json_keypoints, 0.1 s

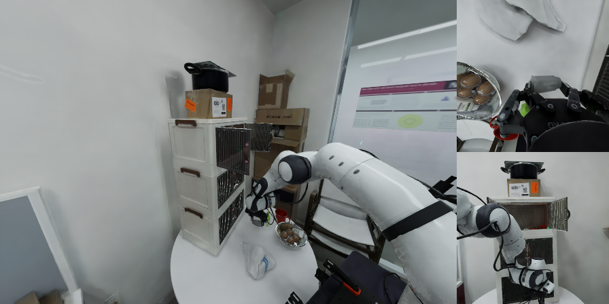R 652 -160 82, 2 -4 -100, 88 48 -1, 73. Camera 71 404 831, 84 -48 -26, -50 -87 -2
{"arm": {"points": [649.9, -155.7, 201.9, 610.8, -182.5, 82.3, 692.6, -138.4, 81.8]}}

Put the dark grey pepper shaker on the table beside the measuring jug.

{"arm": {"points": [657.2, -157.0, 169.6, 636.8, -175.5, 49.9, 685.0, -153.3, 50.0]}}
